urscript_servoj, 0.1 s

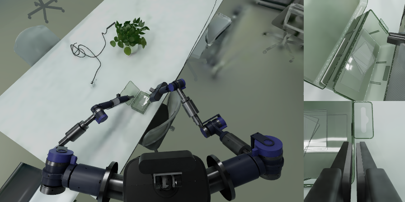R joints 141 -95 -99 -53 21 74 -32, 624 31 51, 32 45 -83, 84 -54 3, 3. L joints 66 62 -54 -101 -32 52 -65, 575 205 98, 53 -57 -63, -3 -76 65, 89. Camera -91 33 1286, 47 0 -88, -5 -100 -2
servoj([2.4678, -1.6578, -1.7213, -0.9256, 0.3739, 1.2943, -0.5499]) # right
rq_move(246) # right
servoj([1.1495, 1.0860, -0.9455, -1.7649, -0.5559, 0.9033, -1.1371]) # left
rq_move(1) # left

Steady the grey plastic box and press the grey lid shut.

servoj([2.4678, -1.6579, -1.7213, -0.9255, 0.3742, 1.2943, -0.5514]) # right
rq_move(255) # right
servoj([1.1051, 1.0654, -0.8955, -1.8018, -0.5471, 0.9605, -1.0862]) # left
